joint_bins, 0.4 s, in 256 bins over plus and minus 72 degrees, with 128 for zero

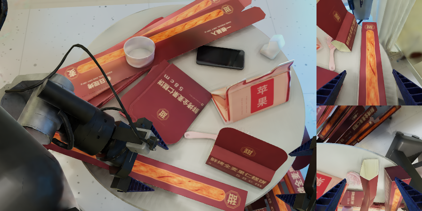R joints -50 -49 9 -42 -67 98 -27, 396 -369 93, -7 32 -95, -97 -23 0, 103. L joints -8 18 -51 -125 18 60 100, 220 -131 108, 27 -74 -62, -94 -35 0, 98. Camera 92 -240 777, 33 28 -90, 63 -77 0

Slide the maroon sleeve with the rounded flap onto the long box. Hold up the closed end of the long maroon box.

129 130 129 128 129 126 128 239 128 128 127 133 128 123 129 224
